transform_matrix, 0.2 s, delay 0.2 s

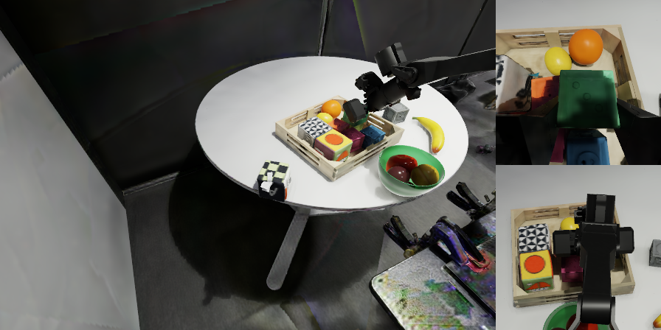R 620 -21 92, 61 6 -79, 9 -100 -1, 44. Camera 105 549 569, 67 -24 -70, -39 -92 -7
matrix: 0.787 0.087 0.611 0.620 0.064 -0.996 0.060 -0.021 0.614 -0.008 -0.790 0.092; gripper: 0.044

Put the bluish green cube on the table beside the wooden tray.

matrix: 0.787 0.089 0.611 0.621 0.066 -0.996 0.059 -0.021 0.614 -0.006 -0.789 0.093; gripper: 0.000
